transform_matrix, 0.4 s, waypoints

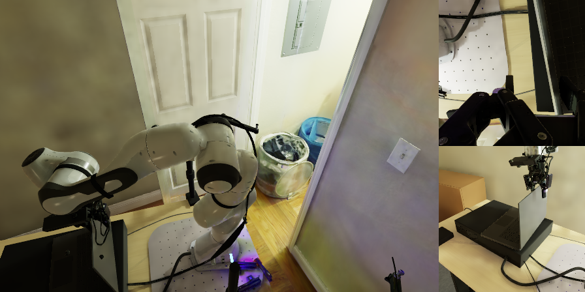R 44 452 202, -6 -21 -97, 14 97 -22, 51. Camera -550 181 1000, 73 -21 -65, -27 -96 0
matrix: -0.988 0.138 -0.062 0.044 0.148 0.965 -0.214 0.452 0.031 -0.221 -0.975 0.202; gripper: 0.051

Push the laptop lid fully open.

matrix: -0.993 -0.115 0.040 0.061 -0.121 0.897 -0.424 0.395 0.013 -0.426 -0.905 0.209; gripper: 0.050
